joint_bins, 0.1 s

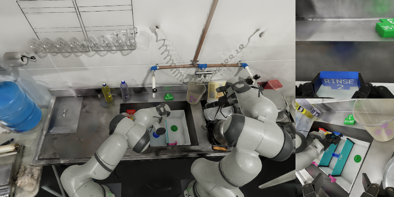R joints -50 7 21 -128 41 118 -76, 497 -421 204, 19 60 -78, 41 -77 -49, 80. L joints -47 60 11 -89 112 151 -151, 646 -89 -58, 83 1 -56, 1 -100 0, 72. Camera -122 16 1250, 56 -3 -83, -5 -100 0

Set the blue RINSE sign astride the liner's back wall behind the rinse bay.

128 128 128 128 128 128 128 233 128 128 128 128 128 128 128 93
